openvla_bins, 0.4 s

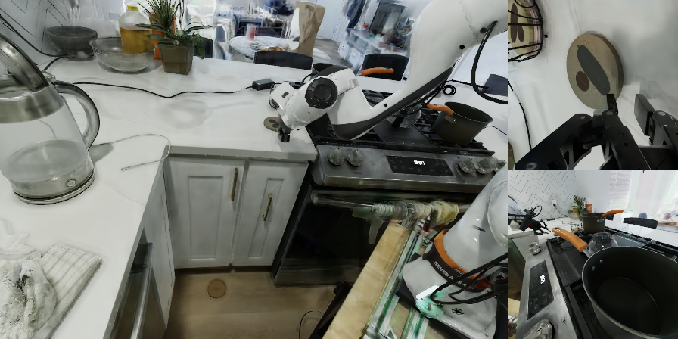R 88 -150 872, -17 4 98, -5 100 -5, 20. Camera 465, 14 -76 -63

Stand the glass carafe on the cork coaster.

131 119 111 128 127 129 63
